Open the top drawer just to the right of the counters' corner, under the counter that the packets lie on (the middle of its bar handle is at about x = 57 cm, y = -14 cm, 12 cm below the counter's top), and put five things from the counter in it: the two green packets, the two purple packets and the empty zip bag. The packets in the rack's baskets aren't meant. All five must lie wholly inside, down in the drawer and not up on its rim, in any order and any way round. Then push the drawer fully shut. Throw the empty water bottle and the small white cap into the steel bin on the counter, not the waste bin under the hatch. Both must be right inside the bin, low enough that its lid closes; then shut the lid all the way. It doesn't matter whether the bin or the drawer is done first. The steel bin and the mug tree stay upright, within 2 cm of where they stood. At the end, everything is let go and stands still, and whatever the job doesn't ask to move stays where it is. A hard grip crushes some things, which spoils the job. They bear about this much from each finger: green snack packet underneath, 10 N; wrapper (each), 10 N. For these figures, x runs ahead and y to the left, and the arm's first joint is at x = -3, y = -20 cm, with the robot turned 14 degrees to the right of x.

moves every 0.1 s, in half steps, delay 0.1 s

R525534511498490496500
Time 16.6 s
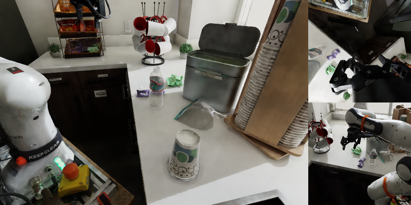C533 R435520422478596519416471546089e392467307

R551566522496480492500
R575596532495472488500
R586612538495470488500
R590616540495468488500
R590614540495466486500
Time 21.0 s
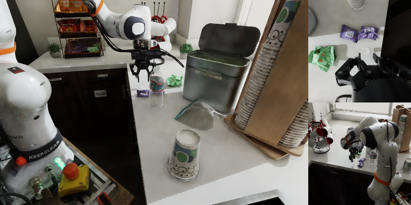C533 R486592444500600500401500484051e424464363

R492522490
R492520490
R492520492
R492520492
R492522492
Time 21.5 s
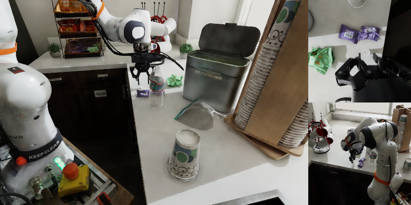C533 R486595443501600500401501484051e425465365

R492524494
R492524494
R492524494
R490522494
R490522494
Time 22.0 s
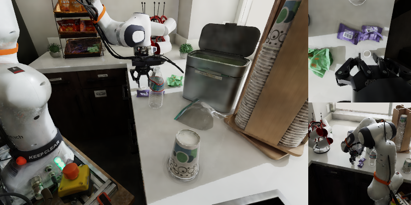C533 R486599443501600499401501484051e426466366

R490522494
R490522496
R490522496
R488528495
R500500500500500500500
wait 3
R500500500500500500460
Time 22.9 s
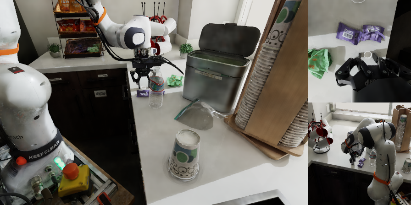C533 R486600443502600499401502483052e426466367

R500500500500500500460
R498502498500500500460
R498504496500500500463
R494500494498500502471
R494500494498500502471
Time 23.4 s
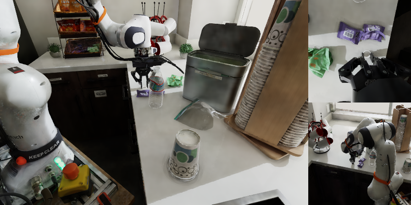C533 R487600444502600500401502483029e426466367

R494500494498500502471
R494500494
R494500494
R494500494
R494500494
R494500494
R496500494
R500454494
R506408492
R518366493504506498490
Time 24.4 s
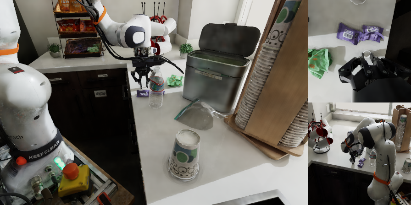C533 R486598442500600497402500482029e425465365

R530336493508512496490
R537328490510516494490
R541332486510518494490
R543338484510520494490
R545344484510520494490
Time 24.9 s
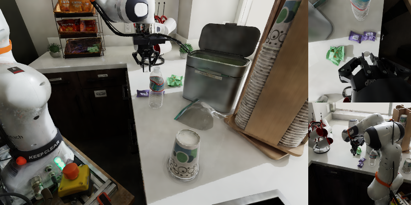C533 R492569441502600501401502489029e420461354

R551348484508520494490
R555350485508520494490
R567356483508522494490
R575360482510524494490
R593376476508522496490
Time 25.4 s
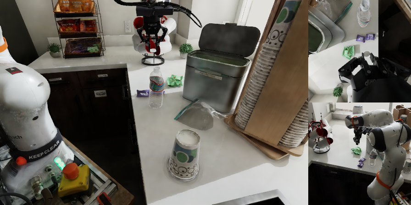C533 R502542436504600505400504500029e418460346

R605390473508522496490
R609424475508518496490
R609454481508514498490
R605478487506512500490
R576490502506508500490
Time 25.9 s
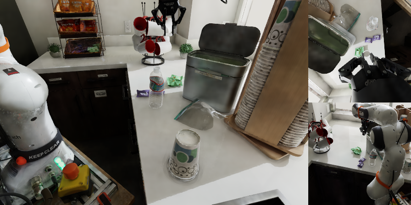C533 R520528427508599507401507512029e421460347

R576496504508506500490
R580496502508506500490
R592496494510508500490
R578496498510506500490
R580502498510506498490
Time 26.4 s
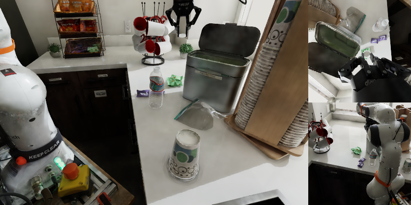C533 R533529422509599508402507518029e427462352

R584506498510506498490
R594508495510508498490
R580506502510506498490
R582518502510506496490
R582530504510506496490
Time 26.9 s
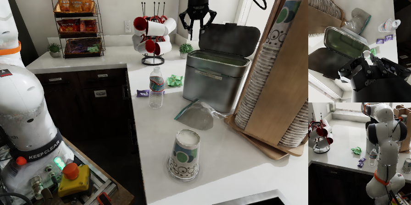C533 R545532418508599508403506523029e433465356

R590540500512508495490
R576530506510506494490
R564538507510504494490
R551538514510502494490
R545540516510500494490
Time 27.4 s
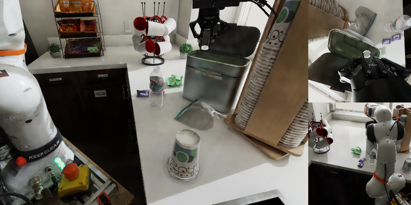C533 R554541415509599509404506526029e439468360

R537530516510500494490
R529528513508500494490
R523524513510500494490
R519522515510500494490
R517520513510500496490
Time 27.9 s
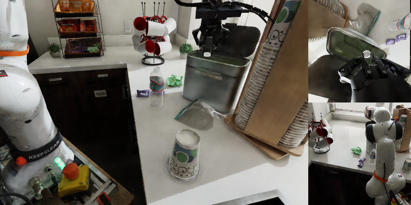C533 R557546415509599509404507526029e441470362

R515518513510500496490
R515518513510500494490
R517518513510500494490
R515518515510500494490
R515512515510500496490
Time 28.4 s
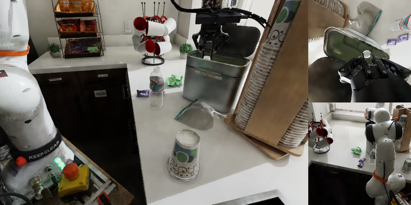C533 R557550415509599509404507526029e441470363

R513506515510500496490
R513502515510500494490
R515498515510500494490
R513498515510500494490
R513498515510500496490
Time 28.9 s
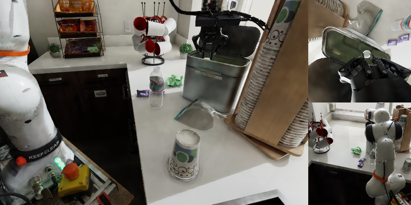C533 R558551415510599510404507526029e441470363

R510498510508500496490
R508500506
R504500504
R500500504
R498500504
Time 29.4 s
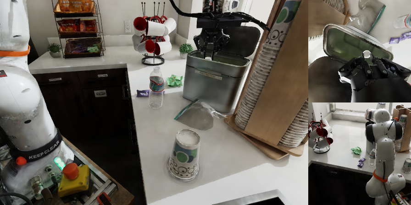C533 R559551416511598513404507526029e442470363

hold
hold
hold
hold
R498498498500502500531
R498498498500502500531
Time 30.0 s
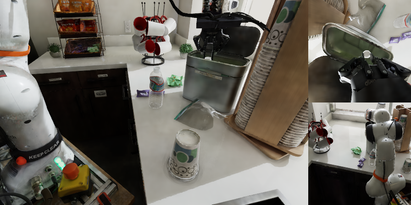C533 R559551417511598513404507526029e442470363

R498498500500502500531
R498498500500502500522
R498498500500502500512
hold
hold
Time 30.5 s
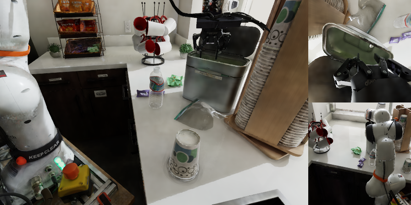C533 R559551417511598513404507526060e442470362

hold
hold
hold
hold
hold
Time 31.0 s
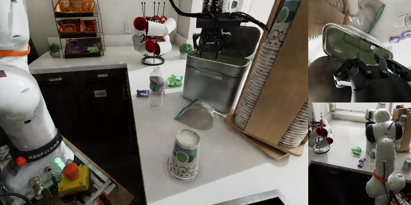C533 R559551417511598514404507527060e442470362

hold
hold
hold
R492456496
R484410493
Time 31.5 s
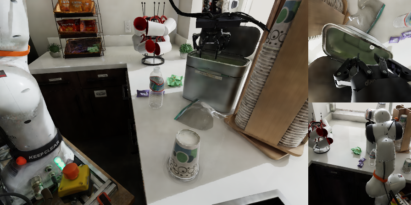C533 R559550417511598514404507527060e440469361

R455382480502496502500
R430370467506492502500
R398394449508490504500
R375422438508488504500
R355460431508486504500
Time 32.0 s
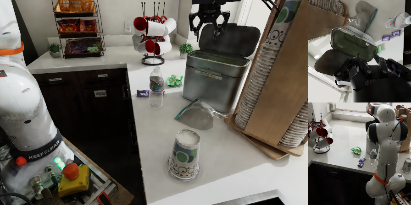C533 R549529413511597520404506526060e430464351

R343482428510484504500
R339508428510484504500
R341522428510484502500
R349544431512484499500
R357560435514482499500
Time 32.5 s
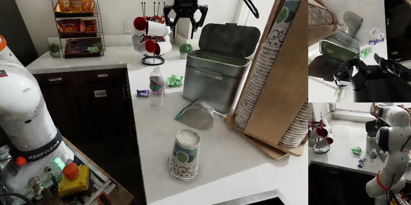C533 R522528401506596527402500519060e411460331

R381566442512484497500
R404566449512486497500
R434552459508490496500
R456542466506492496500
R477526473504494496500
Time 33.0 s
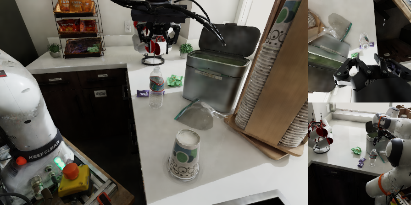C533 R502540395503594534401498513060e397463316

R491516476502496496500
R501508480
R509502480
R513498483
R517498483
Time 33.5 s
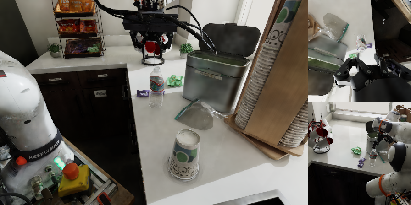C533 R499542394503593536401498512060e393465313

R517498483
R517498483
R515498485
R512498491
R508496496
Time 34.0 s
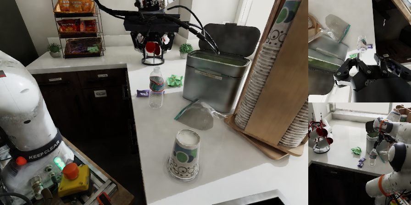C533 R501542392504593536401500511060e393465312

R506496500
R504496502
R504498502
hold
hold
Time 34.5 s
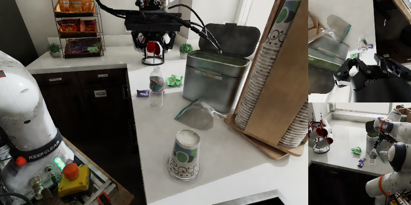C533 R501541391504593536401500511060e393465313

hold
hold
hold
hold
R496498502
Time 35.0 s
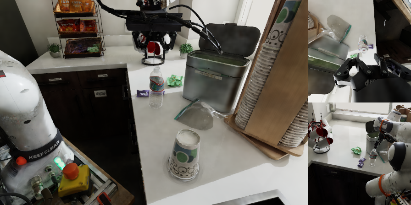C533 R502542391504593535401500511060e394464313

R496498502
R496498502
R500522510
R503540516
R507554522
R509558522
R509550520
R507542518506500498500
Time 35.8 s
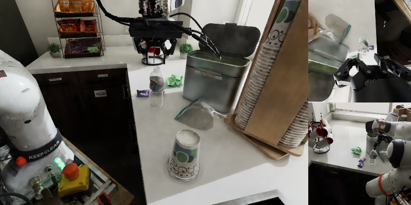C533 R503549393503594533401499510060e397463316

R505534518508502498500
R501528518508502498500
R499526518508502498500
R499524516508502498500
R499524516508502498500
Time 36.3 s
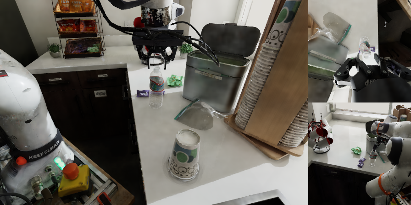C533 R503553395503595532400500510060e400462318

R499524516508502500500
R499518514508502500500
R499514512508502500500
R500508510508504498500
R500506510508504498500
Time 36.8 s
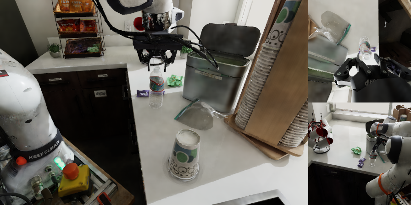C533 R504556396503595532400500509060e401462319

R498506510508504498500
R498506510508502498500
R496506508506502500500
R496502504
hold
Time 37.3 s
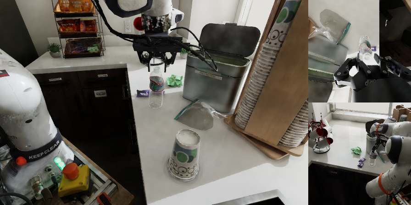C533 R504557397503594535401500511060e401462319

hold
R498496500
R498496500
hold
hold
hold
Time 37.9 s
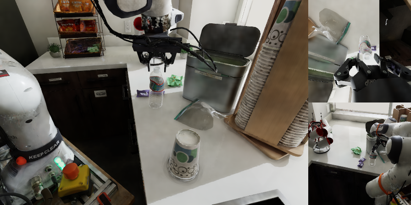C533 R504556397504593535401500511060e401462318

hold
hold
hold
R500500500500500500460
R500500500500500500460
R500500500500500500460
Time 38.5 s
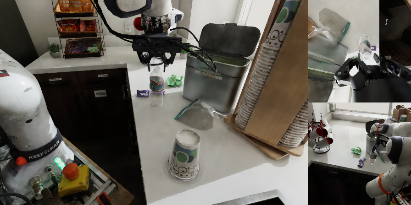C533 R503556397504593536401500511046e401462318

R500500500500500500460
R500500500500500500465
R500500500500500500475
R500500500500500500475
R500500500500500500475
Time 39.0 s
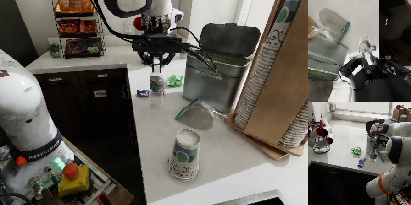C533 R503556397504593536401500511025e400462317

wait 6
R500454500
R500406500
R498362498494490498490
R500336498486482493490
R500330494478472491490
R502336494471466489490
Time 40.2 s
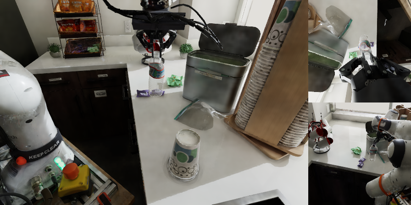C533 R503535398503593536400502502025e398463315

R506352508467462486490
R509364520465458484490
R511390553463456484490
R512410579461456486490
R518440593463462488490
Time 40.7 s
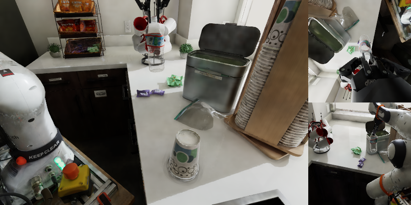C533 R499509403504597524404511474025e401462318

R521464599465468488490
R525478597467470488490
R527486567474480493490
R537484564474480491490
R549480562474478491490
